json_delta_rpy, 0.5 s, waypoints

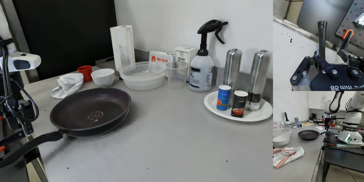R 212 -165 116, -7 -1 -100, -43 90 2, 66. Camera 260 -673 390, 50 75 -44, 80 -59 -9

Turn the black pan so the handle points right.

{"arm": {"position": {"x": 5.6, "y": -15.4, "z": 1.9}, "rotation": {"roll": -1.2, "pitch": -0.1, "yaw": 0.7}}}
